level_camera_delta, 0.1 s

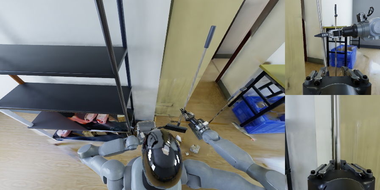R 343 823 530, -48 11 87, 87 0 48, 12. L 181 894 375, 90 13 42, 42 0 -91, 38. Camera 1491, -1 76 65, 100 1 0

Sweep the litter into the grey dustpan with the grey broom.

R497520507499510498488 L477526491498499503501
